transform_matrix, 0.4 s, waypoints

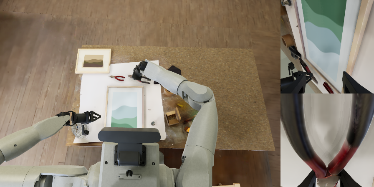R 679 30 33, 8 33 -94, -97 24 0, 29. L 341 249 128, 22 -73 -65, -2 66 -75, 46. Camera 75 -28 1284, 35 1 -94, 4 -100 0
right matrix: -0.228 -0.970 0.083 0.679 -0.912 0.243 0.330 0.030 -0.340 -0.001 -0.940 0.033; gripper: 0.029
left matrix: -0.974 -0.020 0.225 0.341 -0.181 0.664 -0.725 0.249 -0.135 -0.747 -0.651 0.128; gripper: 0.046

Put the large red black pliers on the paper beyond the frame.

right matrix: -0.220 -0.972 0.080 0.678 -0.914 0.234 0.332 0.035 -0.342 0.000 -0.940 0.018; gripper: 0.000
left matrix: -0.974 -0.020 0.225 0.340 -0.181 0.664 -0.726 0.249 -0.134 -0.748 -0.650 0.128; gripper: 0.047
